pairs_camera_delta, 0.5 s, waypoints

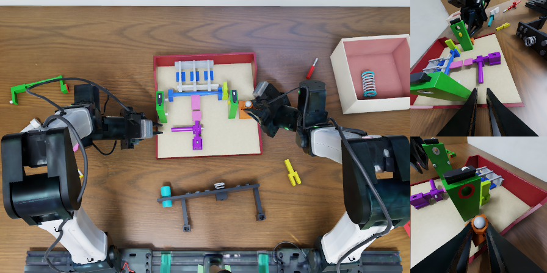R 120 -77 915, -73 -28 62, 52 -82 24, 23. L -122 -19 886, 88 0 48, 4 100 -7, 16. Camera 900, 0 -32 -95

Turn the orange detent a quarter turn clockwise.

R: position x=-2 y=+3 z=+0 rotation rx=-2.0 ry=+5.2 rz=+18.5 grip=-23 | L: position x=+0 y=+0 z=+0 rotation rx=+0.1 ry=+0.0 rz=+0.0 grip=+1
